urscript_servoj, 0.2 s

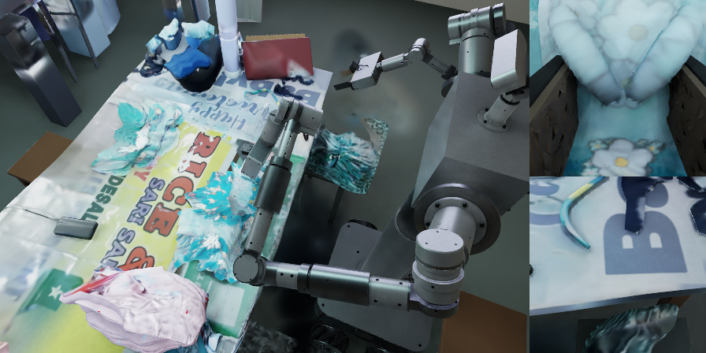R joints 60 -106 -67 -134 31 55 -10, 368 -446 185, 79 -1 -62, -2 -100 0, 78. L joints 19 79 -48 -99 -57 109 -78, 482 157 292, 28 0 -96, -4 -100 -2, 31. Camera 207 722 1176, 22 -52 -83, -92 -38 0
servoj([1.0510, -1.8458, -1.1759, -2.3456, 0.5377, 0.9595, -0.1732]) # right
rq_move(1) # right
servoj([0.3379, 1.3832, -0.8458, -1.7271, -1.0022, 1.9028, -1.3604]) # left
rq_move(154) # left

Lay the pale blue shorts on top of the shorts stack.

servoj([0.2987, 1.2773, -0.8002, -1.6427, -1.0711, 1.7721, -1.2383]) # left
rq_move(255) # left
